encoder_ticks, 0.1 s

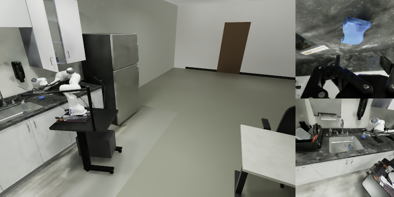R joints 97 -71 -95 -117 -120 103 94, 661 -250 114, 41 -55 -72, 79 61 -2, 88. Camera -1179 1818 972, 10 -91 -39, -99 -11 0
3151,1242,965,718,683,3225,3112,88

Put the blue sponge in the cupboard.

3154,1226,966,738,707,3216,3113,88
